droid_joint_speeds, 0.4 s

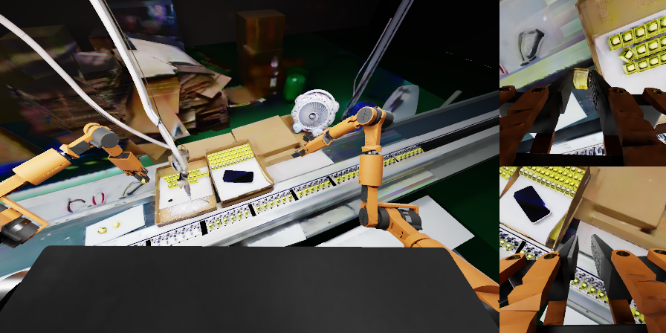R joints 142 -82 -90 -77 31 108 -40, 584 -219 339, 32 38 -87, 76 -65 0, 18. L joints -122 -48 134 -89 -49 86 -29, 519 518 217, 6 -1 -100, -4 -100 0, 24. Torso joints 22. Base. Camera 55 -2 921, 61 0 -79, 0 -100 1

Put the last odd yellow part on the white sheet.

[0.00, 0.00, 0.00, 0.00, 0.00, 0.00, 0.00, 0.74, 0.86, 0.29, -0.50, -0.43, 0.08, -0.25, 0.44, 0.74, 0.000, 0.000, 0.000, 0.000]
